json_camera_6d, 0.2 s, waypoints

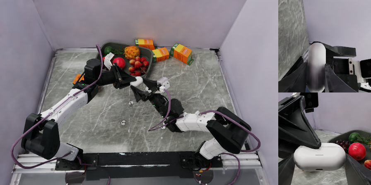R -2 -43 841, -61 -79 5, 71 -52 47, 68. L -30 -59 851, 89 -23 39, 26 -44 -86, 23. Camera 961, 1 -53 -85
{"right": {"position": [-0.002, -0.043, 0.841], "rotation": [0.347, -0.328, -0.879, 0.710, -0.520, 0.474], "gripper": 0.068}, "left": {"position": [-0.030, -0.059, 0.851], "rotation": [-0.367, -0.868, 0.335, 0.261, -0.442, -0.858], "gripper": 0.023}}

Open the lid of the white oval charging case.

{"right": {"position": [-0.002, -0.043, 0.844], "rotation": [0.338, -0.336, -0.879, 0.717, -0.513, 0.472], "gripper": 0.027}, "left": {"position": [-0.033, -0.064, 0.855], "rotation": [-0.405, -0.706, 0.581, 0.059, -0.655, -0.754], "gripper": 0.017}}
